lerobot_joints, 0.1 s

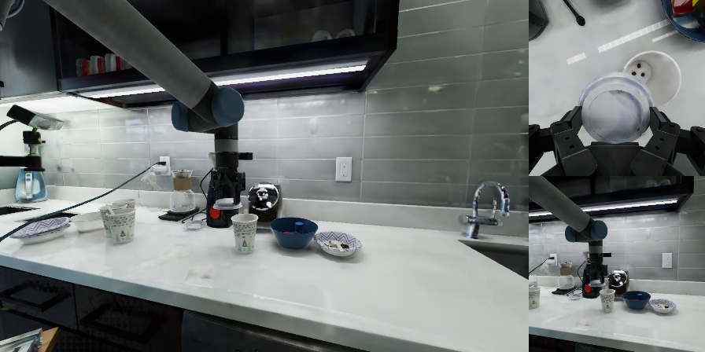R joints -167 -75 103 -119 -90 350, 512 259 174, 0 1 -100, 39 -92 -1, 73. Camera 307 -313 310, 52 85 -10, 85 -52 0
{"j1.pos": -166.8, "j2.pos": -74.7, "j3.pos": 103.2, "j4.pos": -118.7, "j5.pos": -89.7, "j6.pos": 350.5, "grip.pos": 86}

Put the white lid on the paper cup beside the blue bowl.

{"j1.pos": -171.0, "j2.pos": -70.1, "j3.pos": 99.9, "j4.pos": -119.6, "j5.pos": -89.7, "j6.pos": 346.2, "grip.pos": 38}
